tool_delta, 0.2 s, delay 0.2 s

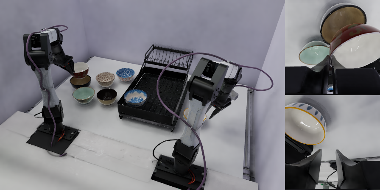R 315 716 803, -13 99 11, 63 17 -76, 30. L -400 675 1110, 12 97 19, 49 -23 84, 5. Camera 820, 0 60 80, 100 0 0

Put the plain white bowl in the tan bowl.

R514487522501506500501 L506497524502502500495
